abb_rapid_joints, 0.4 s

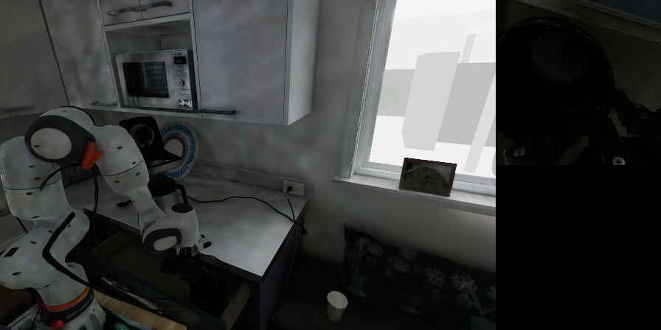R joints -69 7 22 -161 -8 169 -49, 261 -260 127, 1 0 -100, -15 99 0, 20. Camera -299 -721 885, 86 35 -37, 37 -93 -2
MoveAbsJ [-69.1,6.7,22.0,-161.5,-8.0,168.6,-48.8], vmax, fine, tool0;
g_MoveTo 19.6;

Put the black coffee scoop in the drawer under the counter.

MoveAbsJ [-69.2,6.2,22.1,-162.0,-7.8,168.5,-49.0], vmax, fine, tool0;
g_MoveTo 19.9;
